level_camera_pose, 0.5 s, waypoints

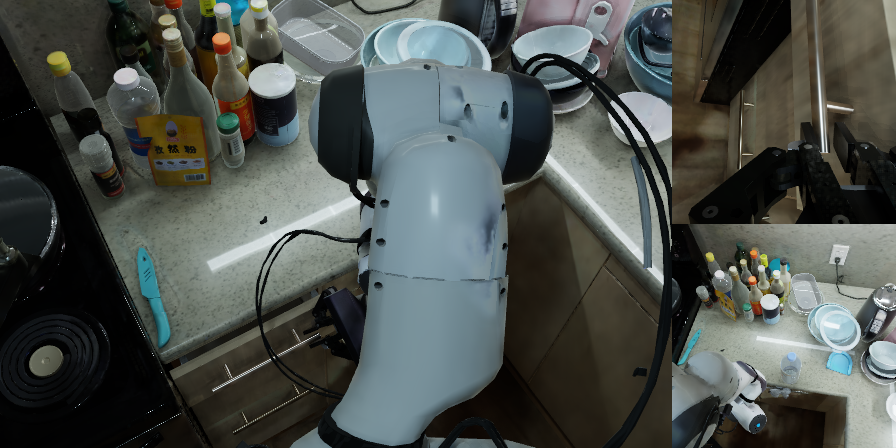R -38 1111 498, -68 73 3, -45 -45 77, 21. Camera 1030, 0 83 55, 100 0 0
R490778375432573503455455577021

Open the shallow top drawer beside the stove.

R497778362432573503455455578020
